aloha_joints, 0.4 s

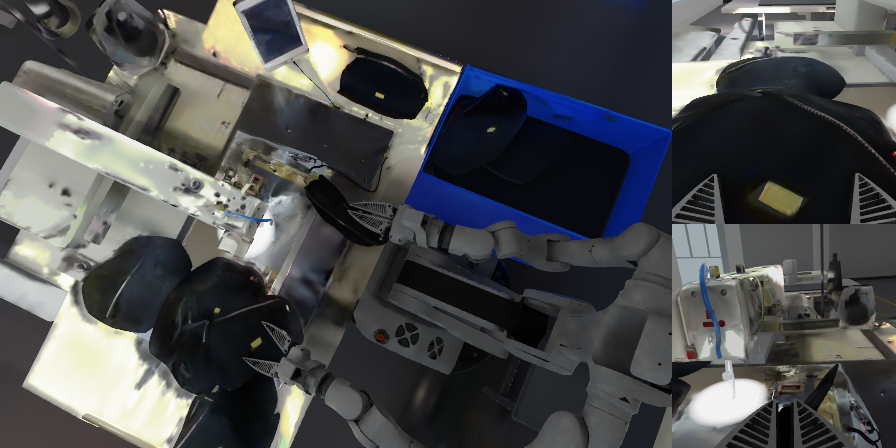R joints -74 2 -20 -131 20 -64 -31, 673 -56 201, 96 10 -25, 8 -99 -7, 9. L joints 58 53 15 -96 -65 44 17, 766 377 108, 88 -3 -47, -3 -100 0, 96. Camera 617 174 1462, 7 -14 -99, -91 -42 0
[1.016, 0.924, 0.263, -1.670, -1.139, 0.771, 0.290, 0.80, -1.290, 0.042, -0.344, -2.290, 0.341, -1.110, -0.538, 0.07]

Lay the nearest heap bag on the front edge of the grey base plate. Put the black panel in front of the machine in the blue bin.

[1.024, 0.921, 0.262, -1.694, -1.148, 0.776, 0.305, 0.47, -1.314, 0.025, -0.330, -2.333, 0.353, -1.122, -0.535, 0.00]
